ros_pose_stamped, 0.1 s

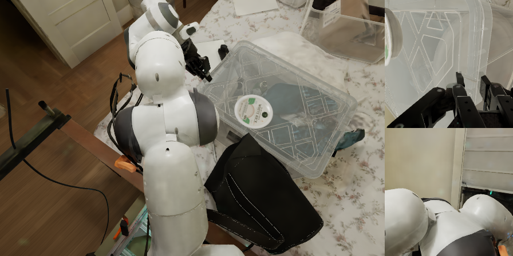R 566 313 261, -1 -73 -68, 0 68 -73, 24. Camera 84 53 965, 35 24 -91, 57 -82 0
pose: {position: {x: 0.5655, y: 0.3128, z: 0.2611}, orientation: {x: -0.003, y: -0.917, z: 0.399, w: 0.005}}
gripper: {position: 0.0240}

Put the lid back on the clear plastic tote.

pose: {position: {x: 0.5655, y: 0.3163, z: 0.2656}, orientation: {x: 0.001, y: -0.916, z: 0.400, w: 0.001}}
gripper: {position: 0.0001}
